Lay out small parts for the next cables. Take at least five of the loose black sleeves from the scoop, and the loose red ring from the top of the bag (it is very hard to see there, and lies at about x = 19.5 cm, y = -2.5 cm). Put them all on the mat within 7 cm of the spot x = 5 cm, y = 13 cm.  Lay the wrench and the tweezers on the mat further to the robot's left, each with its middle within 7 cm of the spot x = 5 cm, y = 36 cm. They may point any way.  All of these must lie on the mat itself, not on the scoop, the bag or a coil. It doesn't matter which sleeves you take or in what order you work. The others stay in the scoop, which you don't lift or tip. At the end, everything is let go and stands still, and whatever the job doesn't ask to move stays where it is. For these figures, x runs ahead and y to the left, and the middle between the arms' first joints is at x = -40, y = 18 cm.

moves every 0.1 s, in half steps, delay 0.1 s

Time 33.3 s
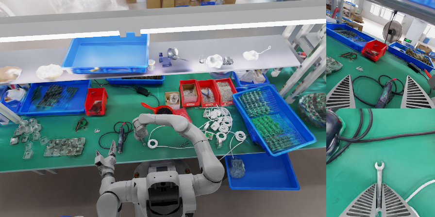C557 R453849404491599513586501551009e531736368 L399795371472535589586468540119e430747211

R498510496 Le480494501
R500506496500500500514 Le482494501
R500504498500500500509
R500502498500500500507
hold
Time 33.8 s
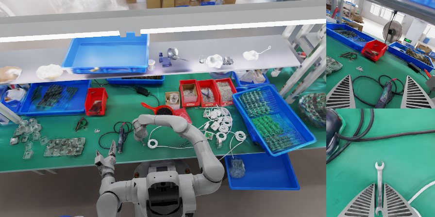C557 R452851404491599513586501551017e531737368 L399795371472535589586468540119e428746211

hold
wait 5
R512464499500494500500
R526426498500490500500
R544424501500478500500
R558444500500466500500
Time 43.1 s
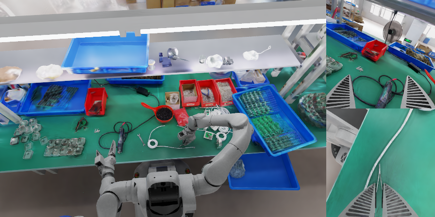C557 R540849394487599492453501588014e604714355 L399795371472535589586468540119e428746211

R440454504500526500490
R462480499500518500490
R460496495500522498490e483520517
R440502496498532498490
R465510485496522498490
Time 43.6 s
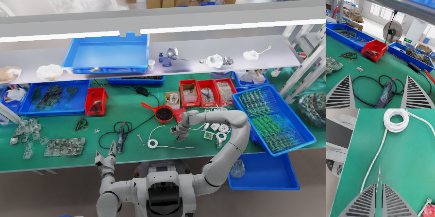C557 R525837397484599496472499596014e599712359 L399795371472535589586468540119e428746211

R467510488498522498490
R444504496498532500490
R465508491498520498490
R467512492498522496490
R444504496498532498490
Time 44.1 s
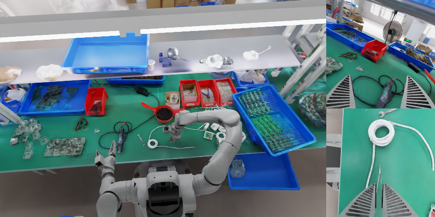C557 R513838396484599499493500600014e591718365 L399795371472535589586468540119e428746211

R464508493498520498490
R467512492496522498490e465538514
R444504496498532500490
R465510491498520498490
R467512490496520496490
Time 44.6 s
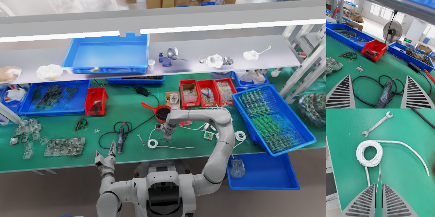C557 R499838397483599503517500598014e580727369 L399795371472535589586468540119e428746211

R444504496498532498490e443512516
R460506495498520498490e461494513
R456504503500520500490
R439498506502532500490
R456500503502522500490
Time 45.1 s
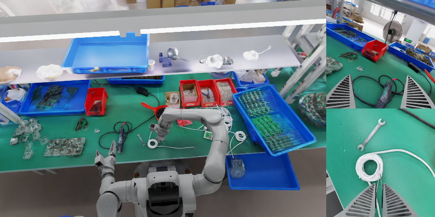C557 R488839396486599505540501592014e569729372 L399795371472535589586468540119e428746211

R452502501500520500490
R438500500498530500490
R454502499500520500490
R456504499500522500490
R442504498498532500490
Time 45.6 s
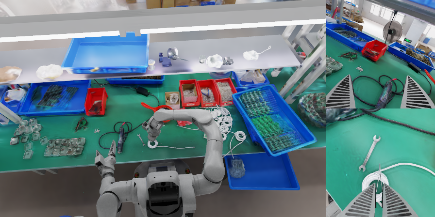C557 R476838397486599509556500583014e559731373 L399795371472535589586468540119e428746211

R456502499500520500490
R456504499500520500490e454482501
R442504498498532500490e438480500
R449492508504522500490
R452496505502522498490
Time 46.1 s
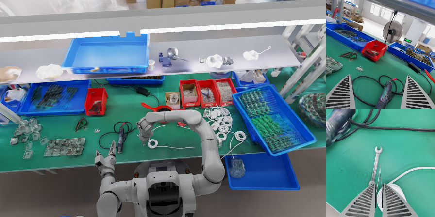C557 R462839397489599511576501565014e546730373 L399795371472535589586468540119e428746211

R442502502500532498490
R452502497500520500490e450486492
R458518495e453488489
R453518509
R454522499500500500490
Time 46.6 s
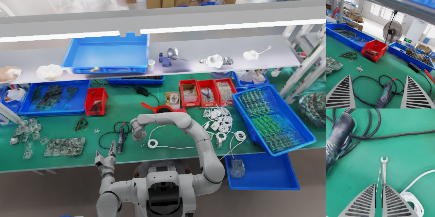C557 R450840398492599514585500552014e534731370 L399795371472535589586468540119e428746211

R465526491
R476520492
R488520493
R494522496
R496522498
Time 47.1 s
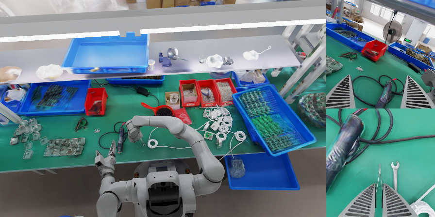C557 R443845398491599514586500551014e524735365 L399795371472535589586468540119e428746211

R496518496
R498514496
R498514496
R498514498
R498514496
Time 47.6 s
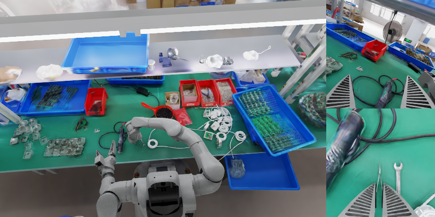C557 R442849398491599513586500551014e522738363 L399795371472535589586468540119e428746211

R500510496
R502506496500500500514
R502504498500500500512
R504502500500500500510e502508498
R504502502
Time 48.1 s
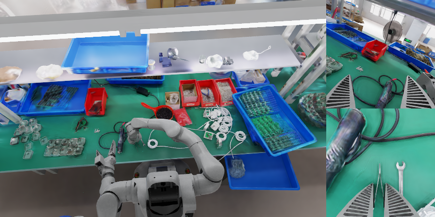C557 R441850397491599513586501552023e521739362 L399795371472535589586468540119e428746211

R504506496
hold
hold
hold
hold
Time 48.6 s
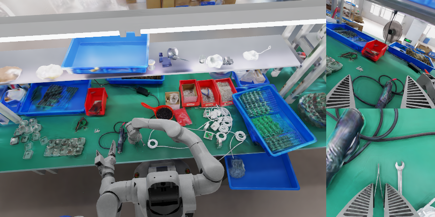C557 R442850398491599513586501552023e522740362 L399795371472535589586468540119e428746211

hold
hold
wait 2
R508458507
R513416511
R535408541502504504500
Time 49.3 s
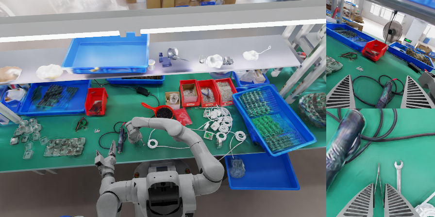C557 R442846397492599513586501552023e524738364 L399795371472535589586468540119e428746211

R556420564506508506500
R563446569506508504491
R556464558504506504491
R550472552502504504495
R534480534e531466512
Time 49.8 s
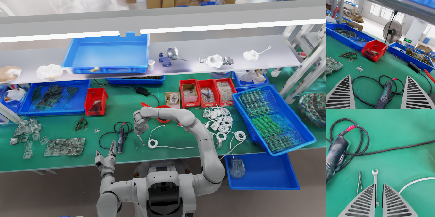C557 R454832409489598516588502548014e538727372 L399795371472535589586468540119e428746211

R533480536502502504500e531464510
R539474543504504504500
R552472554504506504500
R537482537
R538484535502502502500
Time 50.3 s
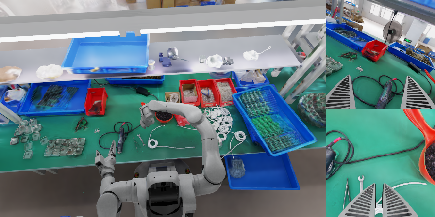C557 R465826421486597518589505545014e548721374 L399795371472535589586468540119e428746211

R543480541502502502500
R553476550502504502500
R537482537
R539486537502504502500
R547484545504504504500
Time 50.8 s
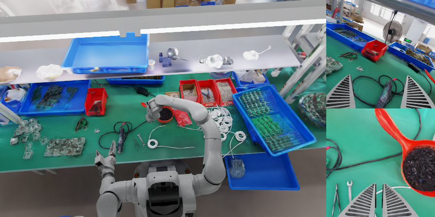C557 R474822430484597519590506543014e554718375 L399795371472535589586468540119e428746211

R556482554504506504500
R537488537
R539496537502504502500
R547502543502504504500
R559504550502504504500
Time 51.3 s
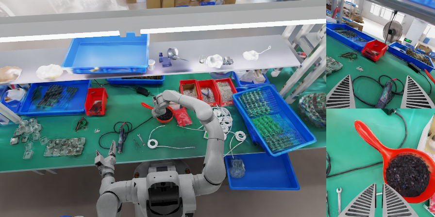C557 R484819441482596522591508541014e560718375 L399795371472535589586468540119e428746211

R542504531
R540516529502504502500
R544526533
R548530535502506502500
R534524527e508526497
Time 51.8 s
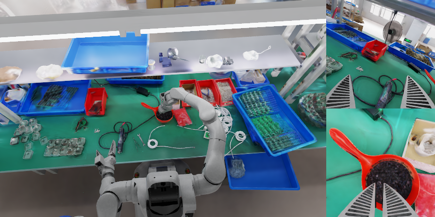C557 R496822451480595525592509539014e564720374 L399795371472535589586468540119e428746211

R519528517e500528498
R506534504
R500532500
R500526502
R500520502
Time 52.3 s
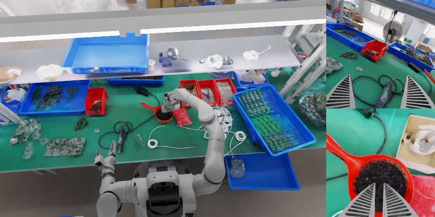C557 R500828454480595525592510537014e563725374 L399795371472535589586468540119e428746211

R498516502
R498514502
R498514504
R498512504
R498512502
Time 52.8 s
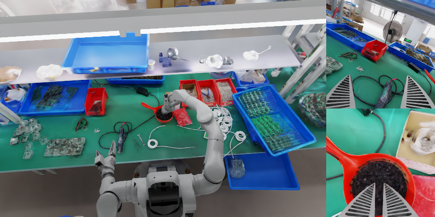C557 R500832455480595525592510537014e562727374 L399795371472535589586468540119e428746211

R498510500
R498506500
hold
hold
hold
hold
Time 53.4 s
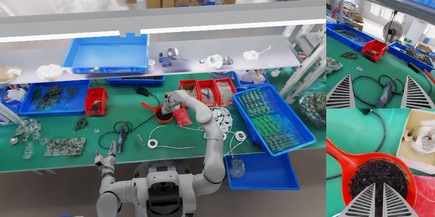C557 R500833455480595525592510537014e561728373 L399795371472535589586468540119e428746211

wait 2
R500510502500500502500
R500520502
R500518500
R498514500
R498514502
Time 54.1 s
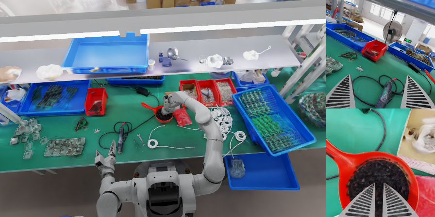C557 R500836455479595525592510537014e560730373 L399795371472535589586468540119e428746211

R498514500
R498512500
R498510502
R498510502
R498512502
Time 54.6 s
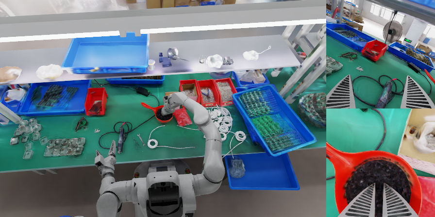C557 R499839456479595525592510537014e558732373 L399795371472535589586468540119e428746211

R498510500
R498506498
R498504498
hold
R500502496
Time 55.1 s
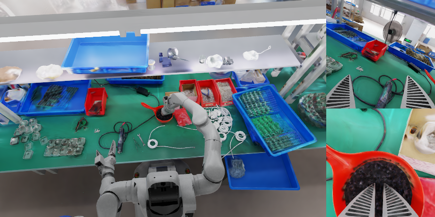C557 R499840457479594526592510537014e557733373 L399795371472535589586468540119e428746211

R500502496
R500502496
R500502496
R500502496
R500502496
R500502496
R500502496
R500502496
R500502496
R500502496500500500491
R500502496500500500491
R502502496
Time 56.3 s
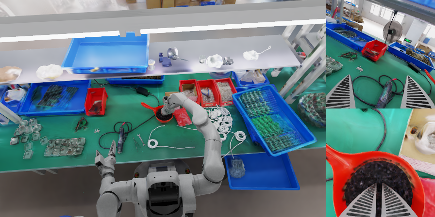C557 R499840457479594526592510537008e557733373 L399795371472535589586468540119e428746211

R502500496
R502500496
R502502496
R502502496
R502500496
R500500496
R502502496
R502502496
R502500496
R502500496
R502502496
R502502496
R500500496
R500500496
R502502496
R502502496
R502490498
R502478500
R503444488
R502416478
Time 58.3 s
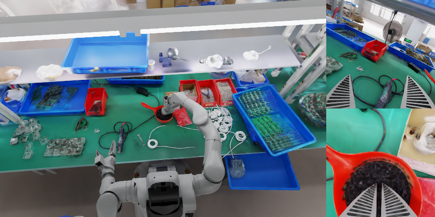C557 R499838456480595525592510537007e559731373 L399795371472535589586468540119e428746211

R501426460498500500500
R498446446496500498500
R492458437496500496500e545484493
R495470462e529496494
R497490452496502498500
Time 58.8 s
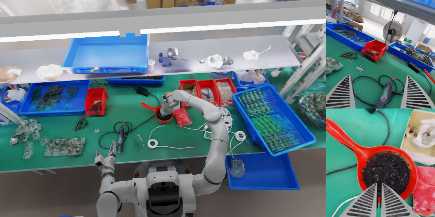C557 R498824446482595524593508537007e569723373 L399795371472535589586468540119e428746211

R495496435494502498500
R489492427494500498500
R493492451
R495506452498500496500
R496518440496500494500
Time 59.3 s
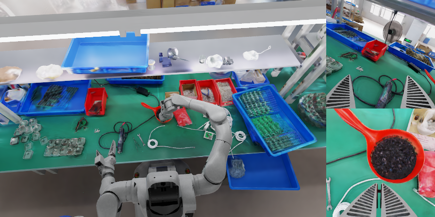C557 R497824431485597520593507536007e575721372 L399795371472535589586468540119e428746211

R493524429494500496500e508484499
R496518450e504476500
R489514459498500498500
R488524447496500496500
R491536433494500496500
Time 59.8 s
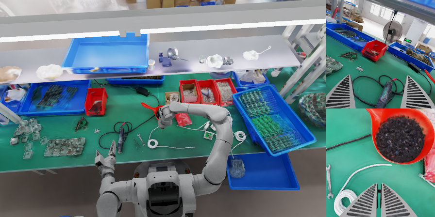C557 R496829418489598517594505535007e577719371 L399795371472535589586468540119e428746211

R494528449e492486503
R495536458494500496500e483486507
R488534469
R490540467496500498500
R496540468
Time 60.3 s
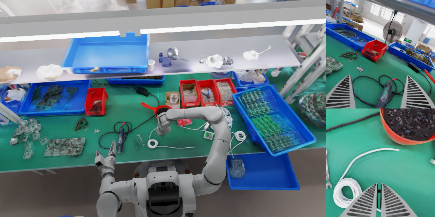C557 R495839406492599514594503534007e574720372 L399795371472535589586468540119e428746211

R498528478496500498500e482494505
R499524484e481488507
R494512500
R496514500
R498516498
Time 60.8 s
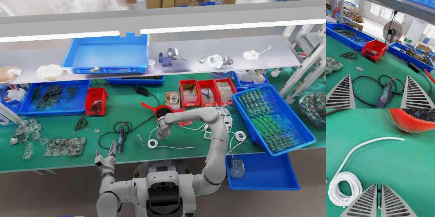C557 R495846402493599512594502534007e571721373 L399795371472535589586468540119e428746211

R500514496
R500512498e492492503
R500510498e490490503
R496504502
R498506500
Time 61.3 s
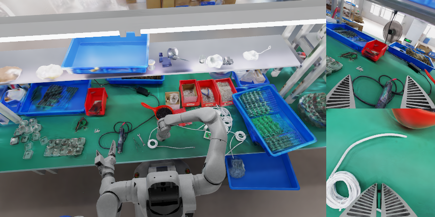C557 R495850402493599512594502535007e570721373 L399795371472535589586468540119e428746211

R498504500500500500509
R500502498500500500509
R500500500500500500507
hold
hold
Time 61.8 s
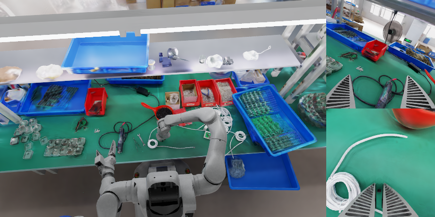C557 R495850402493599512594502534014e570721373 L399795371472535589586468540119e428746211

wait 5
R500462504502500502500
R501422510502498504500
R501402540503496510500
R505404565507494517500
R510414585507492519500
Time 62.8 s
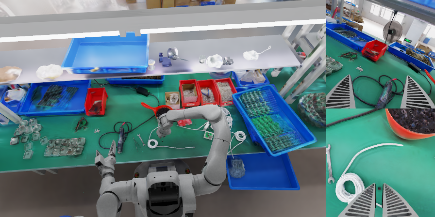C557 R495837406488598513593507537014e575714372 L399795371472535589586468540119e428746211

R511424595507494519500
R512440589507496515500e523506492
R511454577505496512500e514514495
R513470565501496512500
R509482539502498506500
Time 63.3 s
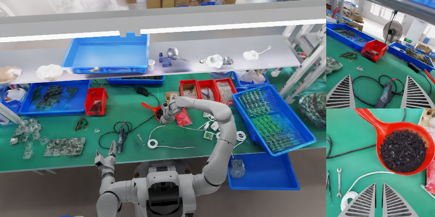C557 R496821426473595516588518543014e581712370 L399795371472535589586468540119e428746211

R507492545502498506500
R506496563503496510500
R507498573503496510500
R501516566503496512500
R498530558503496512500e473550508
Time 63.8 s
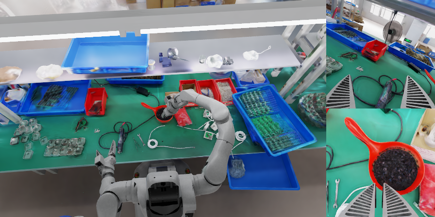C557 R498820441465592517585524547014e579715371 L399795371472535589586468540119e428746211

R499536546501496510500e473550506
R500532528500498506500
R493528514
R490528505
R490526503502498502500
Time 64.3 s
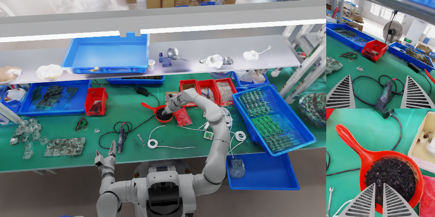C557 R497827449459589518582528549014e573724372 L399795371472535589586468540119e428746211

R494522504
R496518504
R496514504
R496512504
R498510504
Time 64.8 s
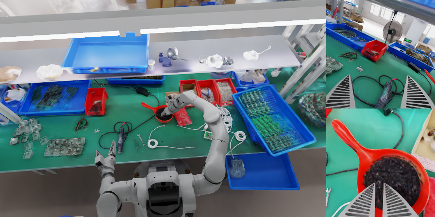C557 R496831450458589518582529550014e572727372 L399795371472535589586468540119e428746211

R498510504
R496512504
R498508504
R500504504
R500500504
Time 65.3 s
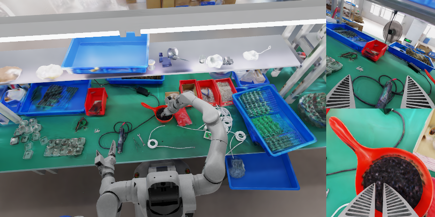C557 R495834450458589518582529550014e570728372 L399795371472535589586468540119e428746211

hold
hold
R498508502
R498516502
R500514500
R498510502
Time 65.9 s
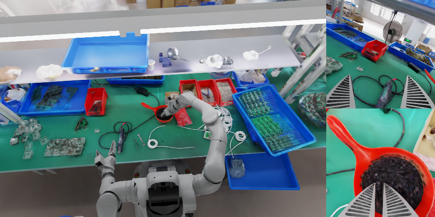C557 R495835450458589518582529550014e570729372 L399795371472535589586468540119e428746211

R496510502
R496512502
R498510502
R498510502
R496510504
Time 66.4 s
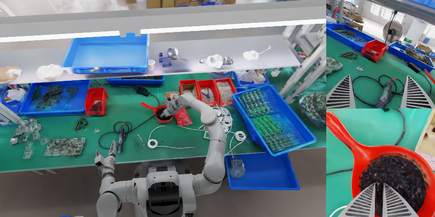C557 R494838450458589518582529550014e568731372 L399795371472535589586468540119e428746211

R496510504
R498506502
hold
hold
hold
R500502500500500502490
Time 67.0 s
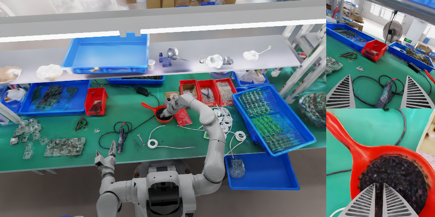C557 R494839451458589518582529550014e567732372 L399795371472535589586468540119e428746211

R500502500500500502490
hold
R502502498
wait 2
R502502498500500500506
hold
